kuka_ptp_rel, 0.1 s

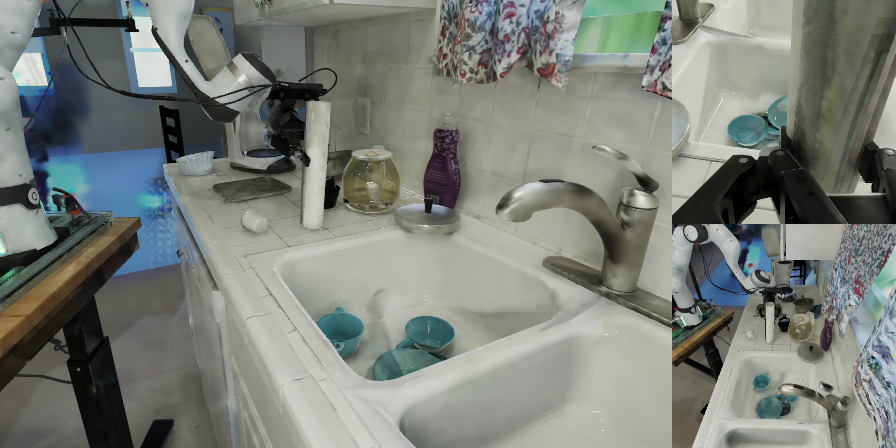R joints 45 29 -25 -114 -71 122 -49, 650 54 157, 47 -78 -42, -84 -54 6, 44. Camera 675 -878 367, 2 93 -36, 100 -2 0

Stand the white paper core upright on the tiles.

PTP_REL {A1 0.10, A2 0.04, A3 -0.09, A4 -0.05, A5 -0.08, A6 0.04, A7 0.07}
GRIP(79.6)
